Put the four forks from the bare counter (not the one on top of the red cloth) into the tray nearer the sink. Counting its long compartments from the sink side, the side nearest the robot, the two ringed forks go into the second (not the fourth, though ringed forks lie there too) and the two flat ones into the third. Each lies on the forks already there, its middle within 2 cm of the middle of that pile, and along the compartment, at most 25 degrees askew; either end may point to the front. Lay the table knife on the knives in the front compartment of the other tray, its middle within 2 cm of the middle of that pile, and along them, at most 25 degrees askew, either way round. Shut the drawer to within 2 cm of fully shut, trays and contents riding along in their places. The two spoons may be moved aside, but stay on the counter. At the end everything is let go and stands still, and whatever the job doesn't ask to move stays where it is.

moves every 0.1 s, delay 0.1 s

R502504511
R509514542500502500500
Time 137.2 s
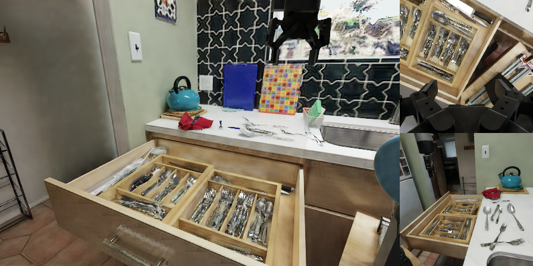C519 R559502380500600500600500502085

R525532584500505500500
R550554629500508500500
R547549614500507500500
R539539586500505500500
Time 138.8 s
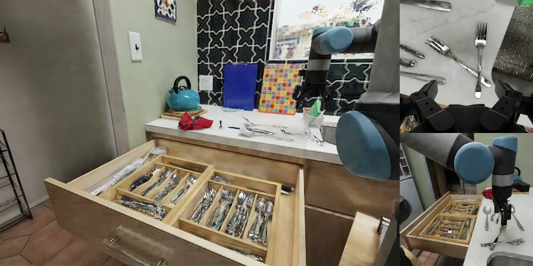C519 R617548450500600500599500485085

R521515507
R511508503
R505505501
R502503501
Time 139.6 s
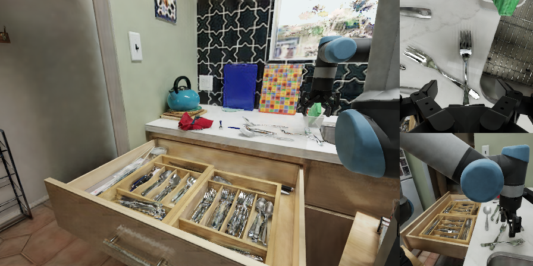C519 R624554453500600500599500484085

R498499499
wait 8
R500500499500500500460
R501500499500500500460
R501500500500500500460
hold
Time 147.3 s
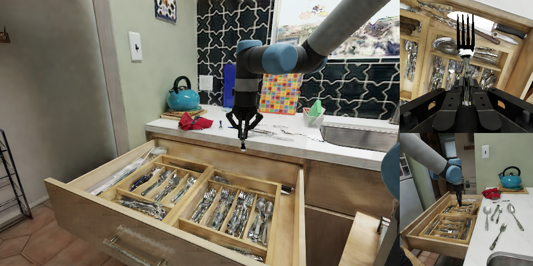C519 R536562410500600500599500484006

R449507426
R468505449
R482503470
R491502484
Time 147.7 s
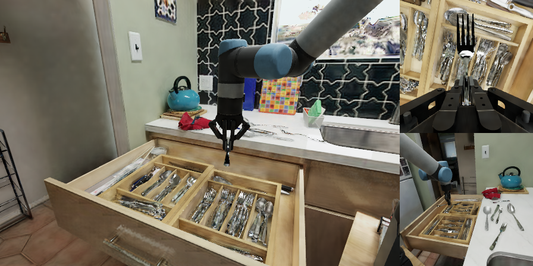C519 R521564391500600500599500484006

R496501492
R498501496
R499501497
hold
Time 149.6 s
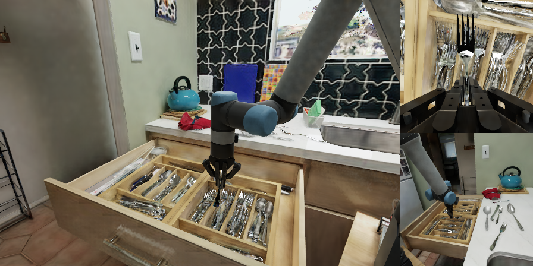C519 R518603392500600500596500473006

R508553492500504500494
R506534494
R504519496
R503511498
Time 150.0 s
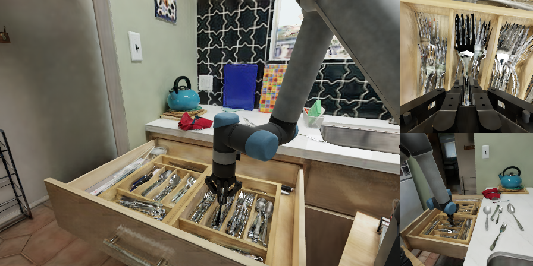C519 R519614390499600501596501471006

R502506498
R502504499
R501502500
hold
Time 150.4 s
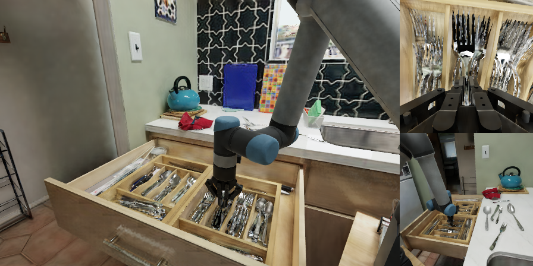C519 R520616390500600501595500470006

hold
hold
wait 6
R499498500500500500514
R500499500500500500511
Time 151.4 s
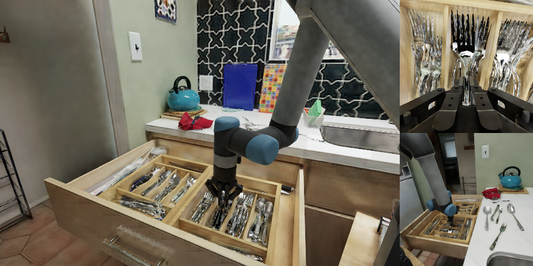C519 R520616390500600500595500470006

R500499500500500500511
R500500500500500500511
R500500500500500500510
hold
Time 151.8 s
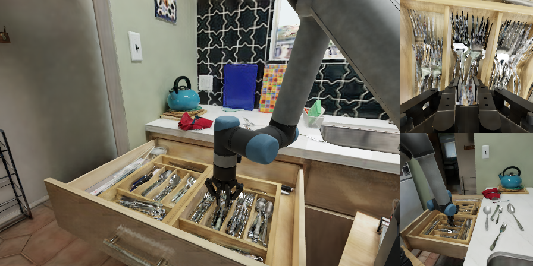C519 R520616390500600500595500470018

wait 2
R499496504
R497483515500498500500
R495463530500495500500
R494438546500492500500
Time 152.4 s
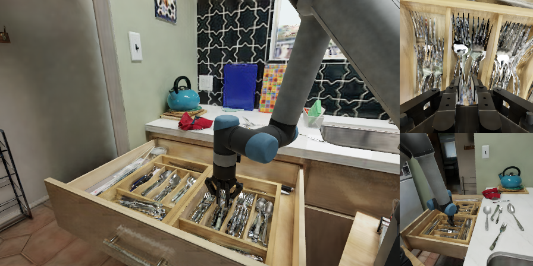C519 R520615391500600500596500470017

R496414558500489500500
R500395564500487500500
R502413550500489500500
R506406547500489500500
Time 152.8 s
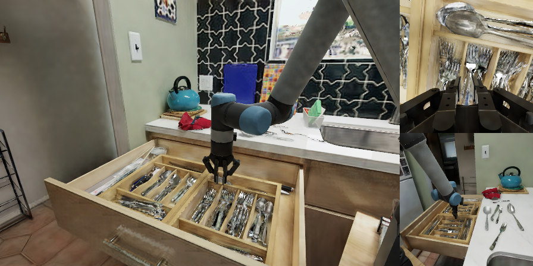C519 R518594405500600500598500480017

R511405540500489500500
R513408535500490500500
R513422527500492500500
R510445517500494500500
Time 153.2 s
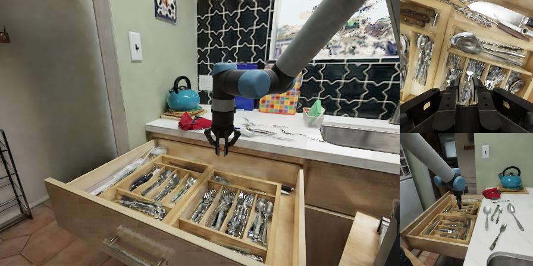C519 R521572415500600500599500488017

R507467510500497500500
R504482505
R502492503
R501496502
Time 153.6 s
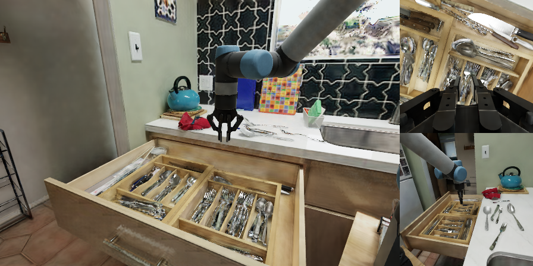C519 R522565417500600500600500491017

R500498501
hold
hold
hold
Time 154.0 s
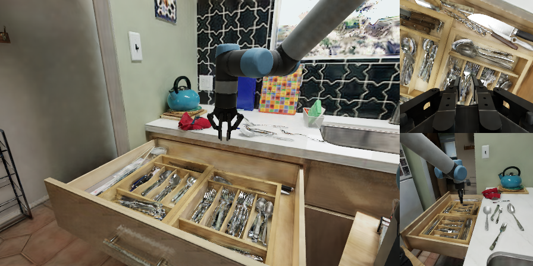C519 R522564417500600500600500491017

R499500505
R497498518
R494495538
R492493561
R491490584
R492489604
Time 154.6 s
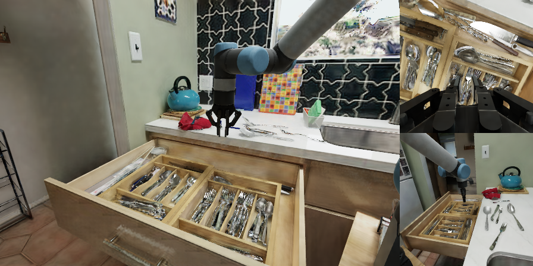C519 R521561428500600501600500491017

R496489619
R502489628
R504493600
R509495601
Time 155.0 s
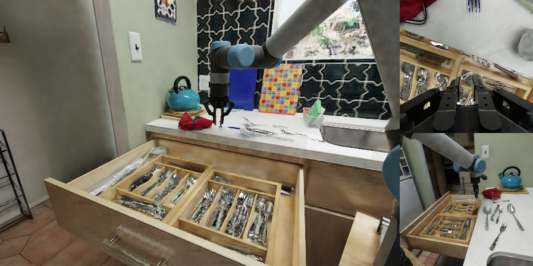C519 R519557456500600501600500491017

R514497600
R519498603
R523499601
R525501591
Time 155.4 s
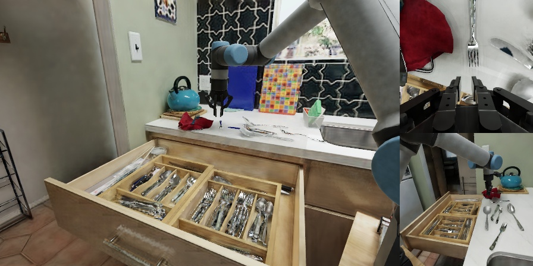C519 R523555480500600501600500491017

R524502576
R520504555
R514505535
R508506520
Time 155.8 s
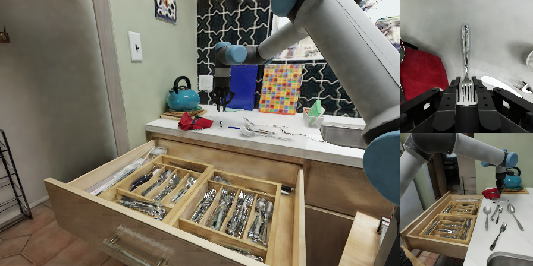C519 R528554498500600501600500491017

R504506509
R502506504
R501506501
R500506500
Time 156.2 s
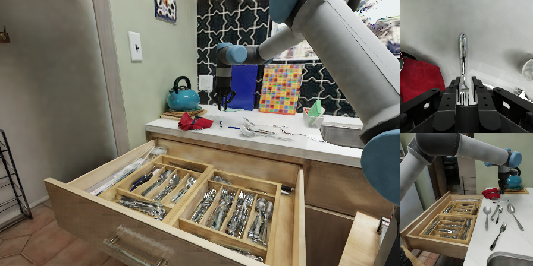C519 R529554500500600501600500491017

R500506500
R500505500
R500503500
hold
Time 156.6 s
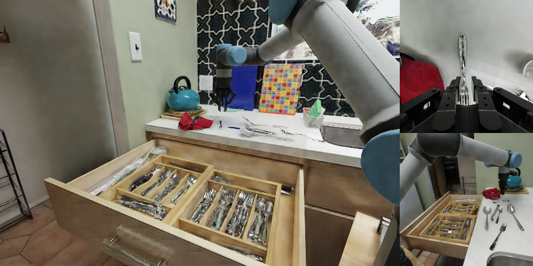C519 R529556500500600500600500491017

hold
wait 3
R498517502500499500500
R495550504500497500500
R494568505500496500500
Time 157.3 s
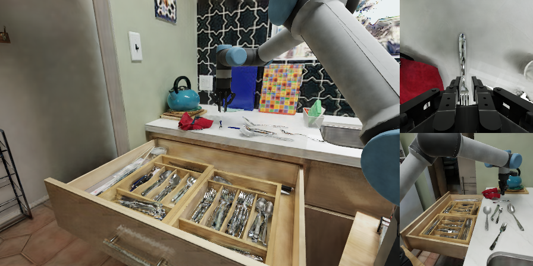C519 R529557500500600500600500491017

R494561504500496500500
R495545502
R497527500
R497515500
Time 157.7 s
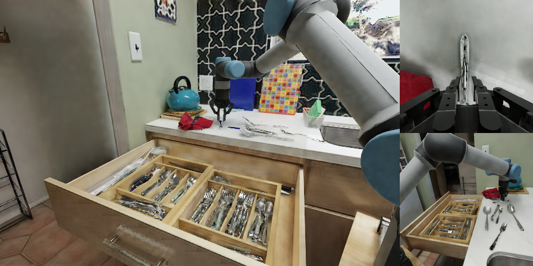C519 R528571502500600500600500494017

R498509499
R498505499
R499502499
hold
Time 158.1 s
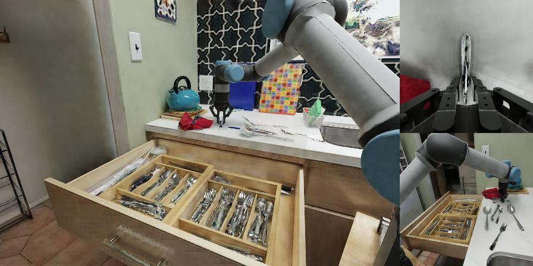C519 R528574501500600500600500495017

hold
R500498500
R500497500
R500497500
R500497500
R500497500
R500498500
R500498500
R500497500500500500483
R500497500500500500483
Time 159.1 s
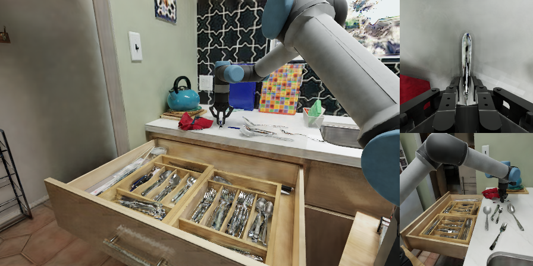C519 R528574501500600500600500495017

R500498501500500500483
R500498501
R500499501501500500489
R500499501501500500491
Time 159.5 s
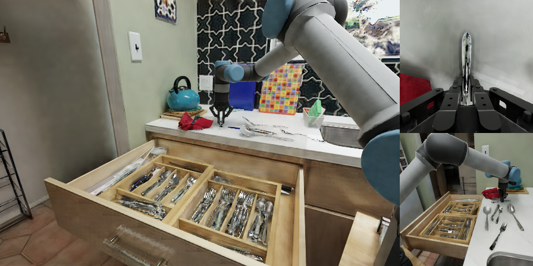C519 R528573501500600500600500495009

R500500501501500500491
R500500501500500500491
R500481501
R500442501
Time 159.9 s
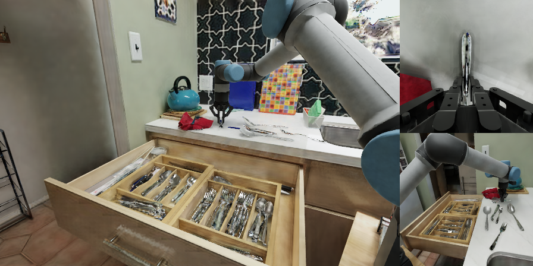C519 R528573501500600500600500495009

R500423500
R500430499
R501449499
R501470499
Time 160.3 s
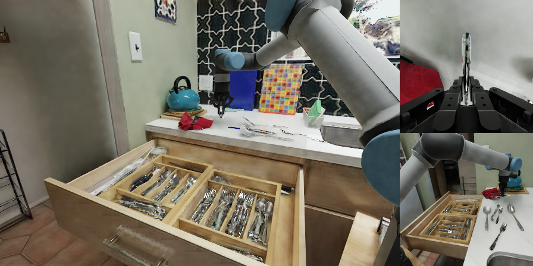C519 R528559502500600500600500495009

R500485499
R500493499
R500496499
R500498499
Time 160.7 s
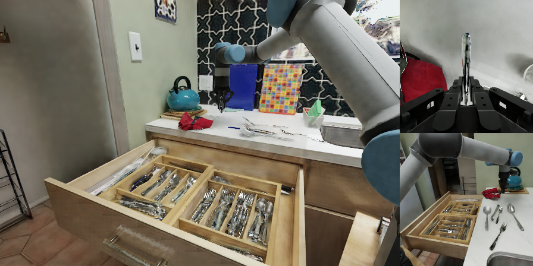C519 R528554501500600500600500495009

hold
hold
hold
hold
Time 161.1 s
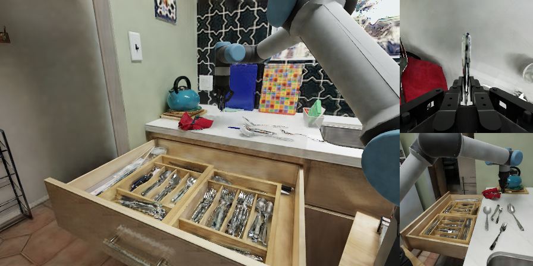C519 R528553501500600500600500495009

R499501499
R498501496500497500491
R496500490500493500491
R493499483500488500491
R490499475501483500491
R487498467501477500491
R485498458501472500491
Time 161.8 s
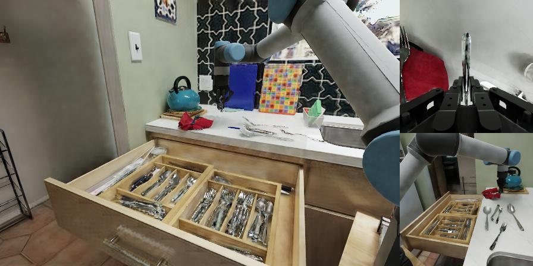C519 R526553497500600500600500505009

R484498450500468500491
R483499442500464500491
R483499435500460500491
R484500428500456500491
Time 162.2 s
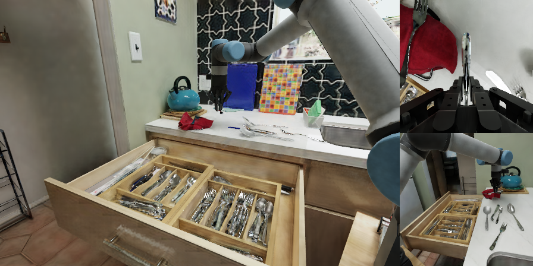C519 R522552484500600500595500532009

R486501422500453500491
R488502416500451500491
R490504411500449501491
R493505407501448501491
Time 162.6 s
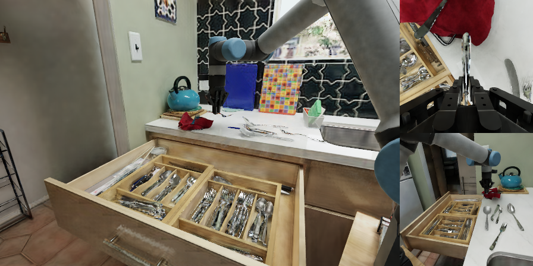C519 R518552468500600499579500562009

R496507404501447501491
R500509401501446500491
R504510400500446500491
R508512399500446500491
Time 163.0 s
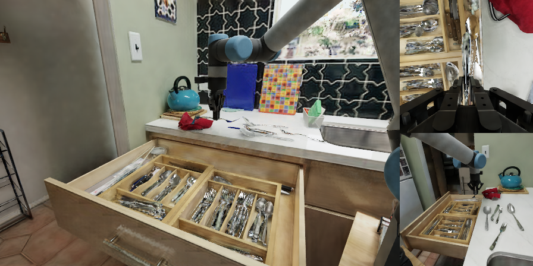C519 R517553442500600500540500592009

R512513400500447500491
R515515401500448500491
R517516404500450500491
R519517408500452500491
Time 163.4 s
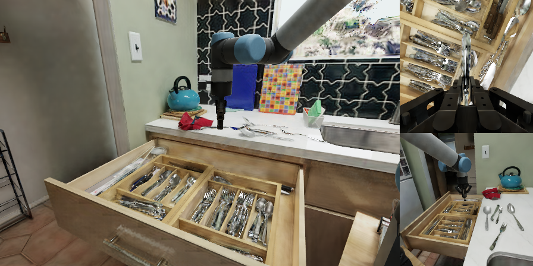C519 R520556418500600499497501600009

R521517413500454500491
R522517419501457500491
R523516425501461500491
R522516433501465500491
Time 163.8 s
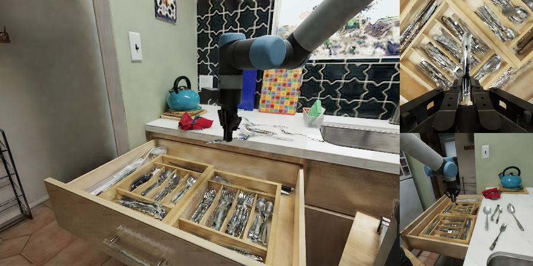C519 R525559398500600500460500592009

R521514442500469500491
R518513451500474500491
R515511462500479500491
R511508472500485500491
